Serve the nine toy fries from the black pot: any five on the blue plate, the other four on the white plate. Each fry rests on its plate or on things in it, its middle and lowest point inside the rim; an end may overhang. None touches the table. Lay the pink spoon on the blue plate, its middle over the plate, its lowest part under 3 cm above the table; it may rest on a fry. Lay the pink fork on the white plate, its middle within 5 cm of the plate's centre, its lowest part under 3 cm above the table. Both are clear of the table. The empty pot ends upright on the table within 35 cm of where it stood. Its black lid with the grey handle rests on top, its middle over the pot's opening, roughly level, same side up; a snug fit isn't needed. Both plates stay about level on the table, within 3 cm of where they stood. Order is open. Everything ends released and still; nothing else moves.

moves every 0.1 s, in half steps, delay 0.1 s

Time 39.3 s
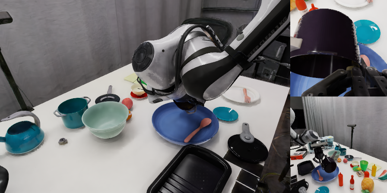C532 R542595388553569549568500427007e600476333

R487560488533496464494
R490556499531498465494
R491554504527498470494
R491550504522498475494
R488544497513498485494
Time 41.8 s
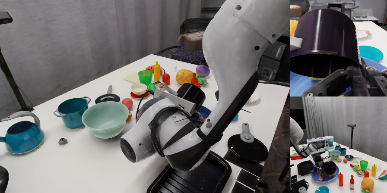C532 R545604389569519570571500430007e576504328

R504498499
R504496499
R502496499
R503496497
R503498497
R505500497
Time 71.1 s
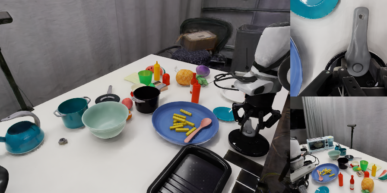C532 R582612368500600499592499460042e633457320

R437410547502512499490
R450446536501510498490
R445468541501510496490
R440480545499510496490
R446488539499508496490
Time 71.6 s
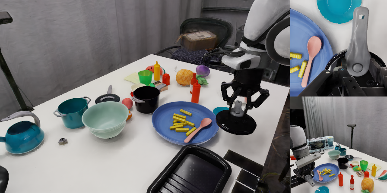C532 R573599375498600500590502456042e639456315

R438490545499508496490
R430490549499510496490
R441490541499508496490
R433488546500508494490
R428488548500510494490
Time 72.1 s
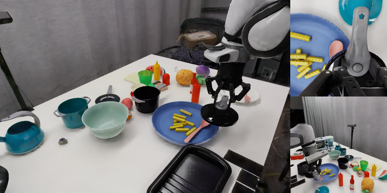C532 R563597383498600500588502452042e632458321

R438488543500508494490
R433488548499508496490
R430488551499510496490
R442488544501508496490
R435486546501510496490
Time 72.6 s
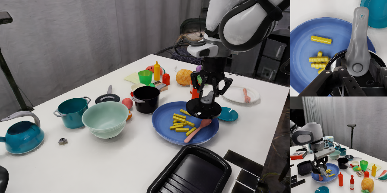C532 R552596391498600500586502449042e625461328

R430486551500510494490
R440486543500508494490
R434486550500510494490
R429488553502510494490
R440488545502508494490
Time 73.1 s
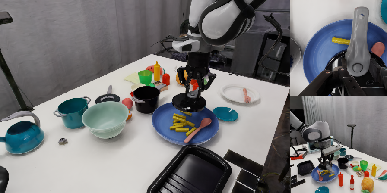C532 R539594399498600499583501445042e617466334

R434486550502510494490
R430486555502510494490
R441486548502510494490
R435486553502510494490
R430486557502510494490
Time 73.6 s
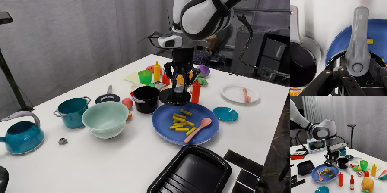C532 R528593407498600499581501441042e610472339

R442486550502508494490
R435486554502510494490
R432488558502510494490
R440488550502510494490
R434492556504510495490
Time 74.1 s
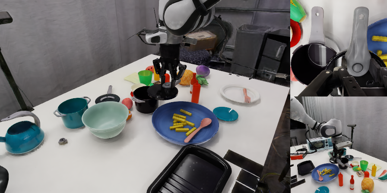C532 R517591415498600498579501438042e603480345

R434496556504510495490
R440496552504510495490
R450508546504510495490
R460518541504510495490
R467522535504508495490
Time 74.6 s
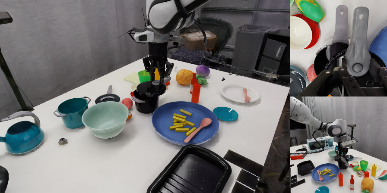C532 R508592422498600498576501435042e597489349

R473520528504508495490
R478514525504506495490
R484504518504506495490
R489496516504506495490
R495490511504506495490
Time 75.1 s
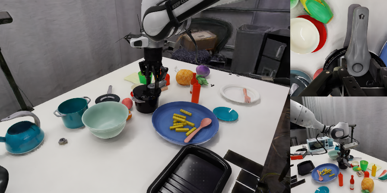C532 R503598425498600498575501434042e593497353

R497488510504504495490
R500486508504504495490
R502494507504504495490
R502502507504504495490
R501512504
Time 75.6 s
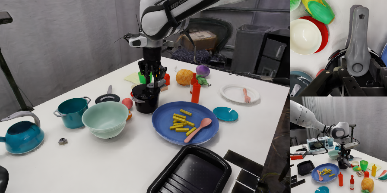C532 R502597426499600499574500433042e592498353

R501518504
R501514504
R503510503
R502510501
R502510501
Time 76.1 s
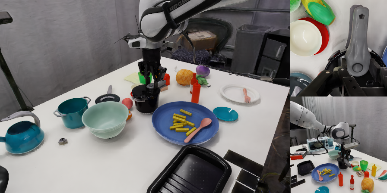C532 R502598427499600499574500432042e592499353

R502510501
R502510501
R502510501
R504510501
R504510501
R504510501
R504510501
R504508501500500500514
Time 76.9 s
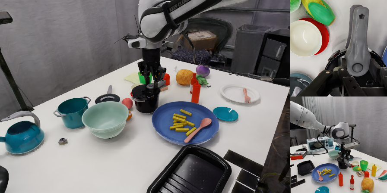C532 R502598426500600500574500432042e592499353

R504508501500500500512
R504472499500506500512
R507432496500514500506
R516420480500528500500
R527420462500538500500
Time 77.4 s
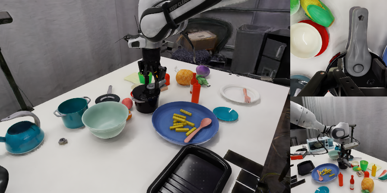C532 R503597427500600500571500429054e592499352

R538440444498546499500
R551464429498550501500
R556484424498552501500
R558494425496552505500
R556500424498552506500
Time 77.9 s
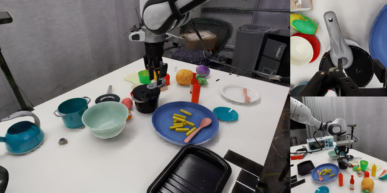C532 R507591420503600501547499412054e594490347

R556500426498554508500
R556500426500554508500
R556500424500554508500
R556500424500554508500
R555502424500554508500
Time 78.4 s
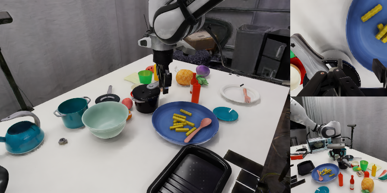C532 R515596410503600500516500401054e598482340

R552504427500554508500
R551508429500554508500
R548514432500554508500
R547520434500554508500
R541526441500554508500
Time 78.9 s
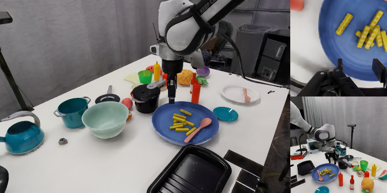C532 R522601400504600501482501402054e600477335

R537532448500554508500
R528536460500544508500
R521534471500534508500
R514530481500526508500
R508526488500520506500
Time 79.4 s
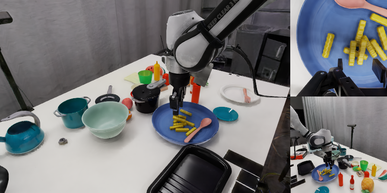C532 R527610393503600500456501410054e600476332

R505514491500514506500
R502506492500508506500
R500498492500504506500
R500494492500504506500
R500500492500504506500
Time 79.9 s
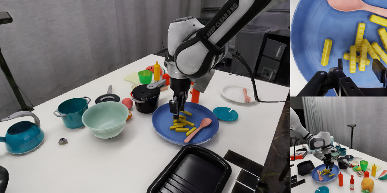C532 R528613393503600500450502413054e599477333

R500506492500502506500
R502510492
R504514495
R502516494
R502516494
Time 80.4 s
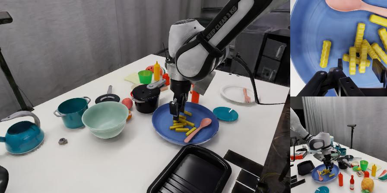C532 R528615393502600500449501414054e598477333

R500510494
R500504494
R498500493
R497496495
R497496495
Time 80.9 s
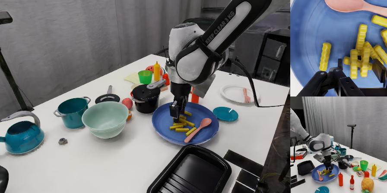C532 R528617393502600501449502414054e597479333

R500496494
R502496494
R502496494
R502494494
R502494494
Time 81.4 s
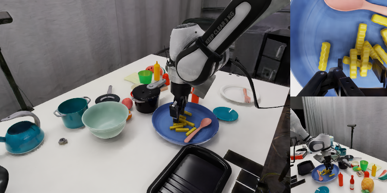C532 R528618393501600501449501414054e597479333

R501494496
R501494498
hold
hold
hold
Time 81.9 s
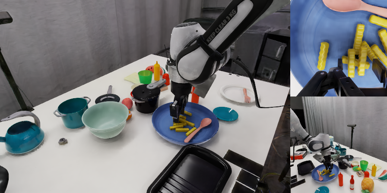C532 R527617392500600501450500414054e598478333

hold
hold
R502502501498502499460
R502504501498500499460
R500504500500500500460
R500502500500500500460
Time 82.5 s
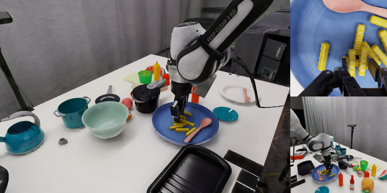C532 R528617392500600500449500414041e598478333

R498502499500500500469
R498500499500500500479
R509464507500498500481
R518426511500498500481
R543422525500494500481
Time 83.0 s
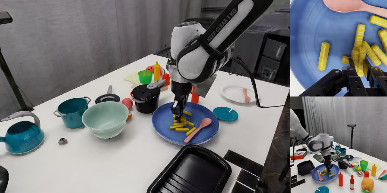C532 R528616392500600500449500414020e598478333

R571430535499492498490
R576454532499492496490
R586476534500492494490
R590488536500490494490
R575492529500490494490
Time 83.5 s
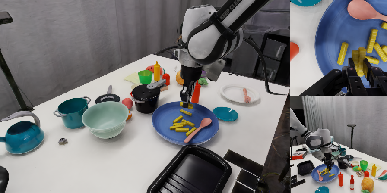C532 R535606398497600500452499412020e606471333

R578492534500490494490
R580490539502488494490
R569490534502490494490
R575488538501490496490
R580488541503490497490
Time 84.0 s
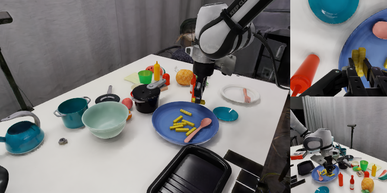C532 R549606405498600499458498409020e611469335

R569490536503490497490
R574490539503490497490
R577490544503490497490
R566490539503490497490
R571490543503490497490
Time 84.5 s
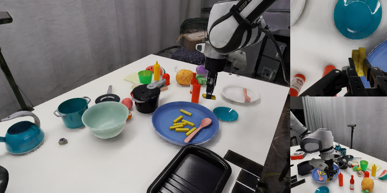C532 R562605412499600498463498407020e616468336

R577490544503490497490
R564492537503492497490
R572492541503490497490
R575490544503490497490
R564490539502490499490
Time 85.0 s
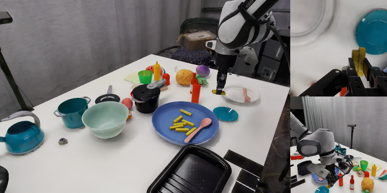C532 R574604419499600498467498405020e620467338

R572490541502490499490
R575490544502490499490
R564492537502492499490
R568498540502492499490
R571504543502490499490
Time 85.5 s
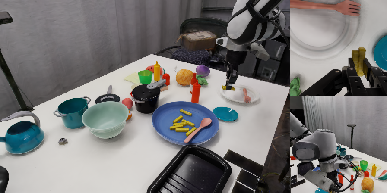C532 R587604426499600499473499404020e623467341

R561504536502492499490
R556524537502492499490
R547540534502492499490
R540550534502492499490
R525544528
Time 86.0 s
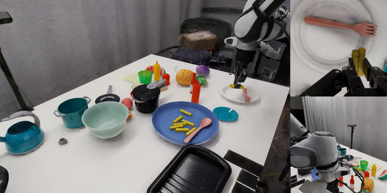C532 R598606431499600499478499402020e625467343

R512544522
R501540519
R495538519
R495536519
R497532520
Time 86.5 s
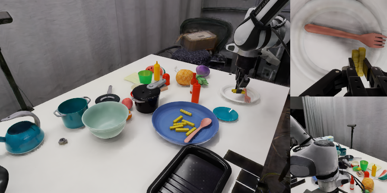C532 R601613432500600499480499402020e623470347

R498530520
R498528522
R498526522
R496524522
R496518522
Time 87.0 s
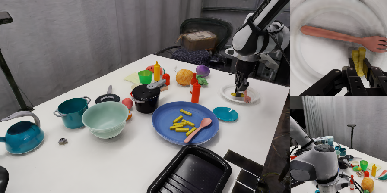C532 R601617432500600499480499402020e622472349

R495514524
R495510524
R496508522
R496508522
R495508519
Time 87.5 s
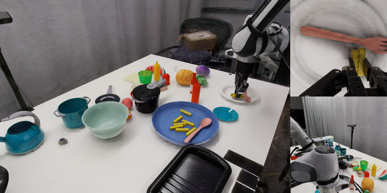C532 R601618432500600499480499402020e621473350

R495508517
R497506512
R498504508
hold
hold
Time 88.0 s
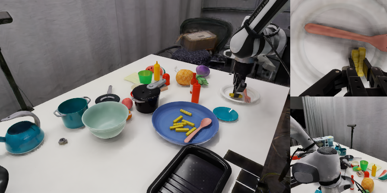C532 R601619435500600500480500402020e620474352

hold
R501498498
R501498496
R501498496
R501498496
R501498496
R501498496
R501498496
R501498496
R501498496
R501498496
R501498496
R501498496
R501498498
R501496498
R501496498
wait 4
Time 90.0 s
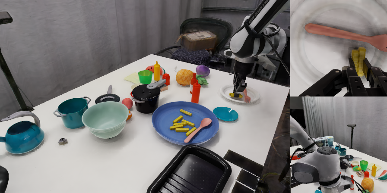C532 R601619434500600500480500402020e620474351

hold
hold
R499500502498500499514
R499500502498500499513
R494456498498502499513
R487412494498506499506
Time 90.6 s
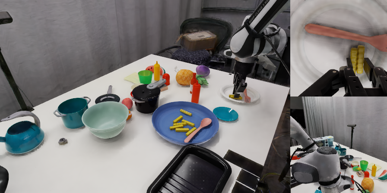C532 R601619434500600500480500402029e621473351

R464404480498512499500
R447410466499518498500
R453442462497516495500
R449472452498518493500
R445490451496520493500
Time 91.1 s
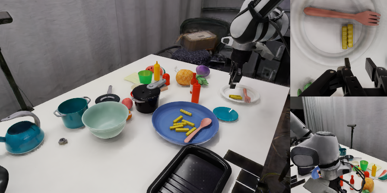C532 R591605432497600501474500403032e623468343

R459498460496518493500
R451500459498520493500
R445500458498522493500
R454498464498518493500
R446498462498518493500
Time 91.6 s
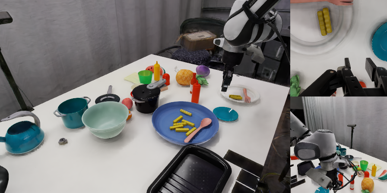C532 R580604425497600500464499407032e621467340

R440500460498520491500
R453500468498518491500
R443500465498520493500
R437502464500522494500
R447502473500518494500
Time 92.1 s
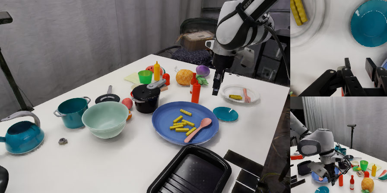C532 R568604417497600500455499411032e618467337

R438502470500518494500
R432504468500520492500
R442504477500518492500
R435508473498520491500
R431512472498522491500
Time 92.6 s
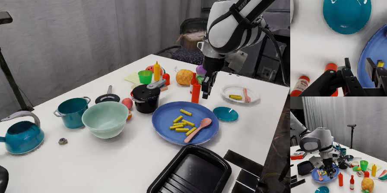C532 R557604410496600500446498416032e615467334

R441514479498518491500
R436522476498518491500
R432528475498520491500
R441528479498518491500
R452542485498516491500
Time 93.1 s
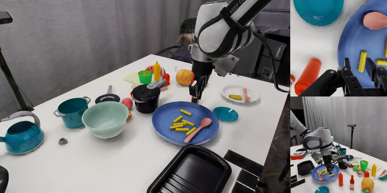C532 R545605404496600500437498422032e610469333

R465552492498514491500
R474558497500514494500
R477556500500512494500
R478544504501510496500
R479532507503508497500
